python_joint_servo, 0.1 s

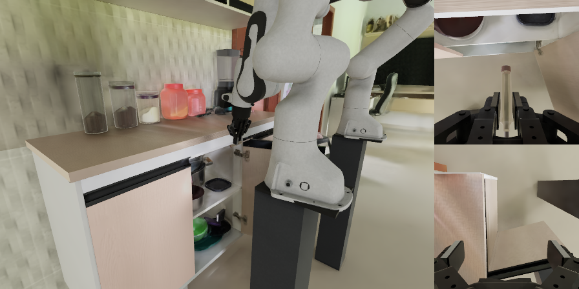R joints 0 -43 0 -144 1 102 44, 329 -377 684, 1 1 -100, -100 0 -2, 85. L joints -25 5 -16 -169 -38 186 -43, 311 201 347, 19 -9 -98, -8 -99 8, 13. Camera -226 955 603, 63 -73 -29, -76 -65 0
right.servo_j([-0.005, -0.754, 0.005, -2.517, 0.013, 1.781, 0.777])
right.gripper.move(0.085)
left.servo_j([-0.437, 0.084, -0.271, -2.944, -0.671, 3.254, -0.746])
left.gripper.move(0.013)

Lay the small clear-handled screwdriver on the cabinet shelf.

left.servo_j([-0.658, 0.383, -0.172, -2.820, -0.793, 3.443, -0.749])
left.gripper.move(0.000)
